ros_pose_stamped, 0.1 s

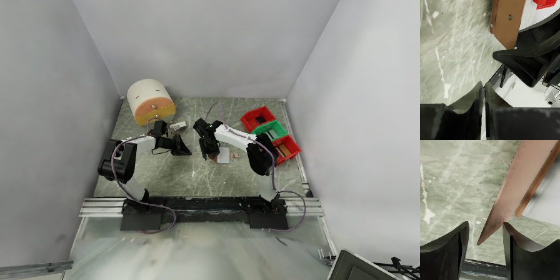R 250 -18 63, 10 9 -99, 24 -97 -6, 38. L 265 91 86, 13 -85 -50, 9 -50 86, 0. Camera -188 9 956, 52 -3 -85, -1 -100 3
right_pose: {position: {x: 0.2502, y: -0.0185, z: 0.0626}, orientation: {x: -0.991, y: -0.119, z: -0.058, w: 0.038}}
right_gripper: {position: 0.0384}
left_pose: {position: {x: 0.2647, y: 0.0909, z: 0.0857}, orientation: {x: 0.864, y: 0.069, z: 0.033, w: 0.497}}
left_gripper: {position: 0.0000}

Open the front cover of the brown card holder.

right_pose: {position: {x: 0.2560, y: -0.0070, z: 0.0534}, orientation: {x: -0.993, y: -0.092, z: -0.078, w: 0.004}}
right_gripper: {position: 0.0376}
